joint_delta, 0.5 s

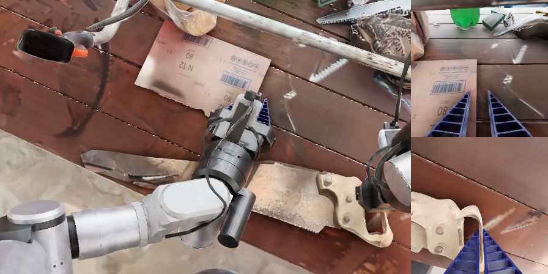R joints -47 -47 45 -89 -59 89 -66, 363 -230 25, 0 0 -100, 33 -94 0, 8. L joints -30 17 -58 -77 -42 51 0, 490 39 10, 91 -9 -41, -10 -99 0, 30. Camera 134 25 1115, 23 7 -97, 31 -95 0

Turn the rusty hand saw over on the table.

R500500500500500500500492 L465502479530512499470501
